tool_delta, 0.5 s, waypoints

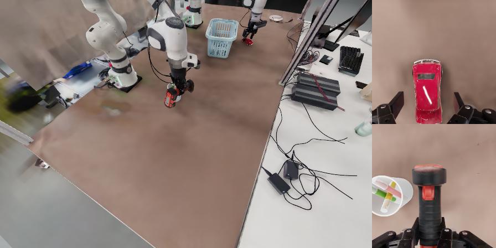R -40 605 637, 2 100 3, 67 1 -74, 32. L 550 735 1423, -2 100 0, -88 -2 -48, 77. Camera 768, -1 83 56, 100 2 0

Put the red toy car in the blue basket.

R500500500500500500468 L502497513502502499499
